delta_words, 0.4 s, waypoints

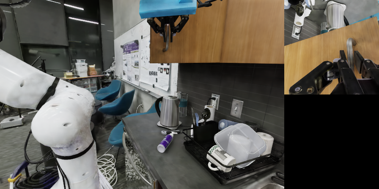R 97 -79 545, 19 68 71, -97 0 26, 21. Camera 519, 0 24 97, 100 1 0

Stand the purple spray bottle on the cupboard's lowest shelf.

R right 3 up 1 near 5 tipnear 2 open 13
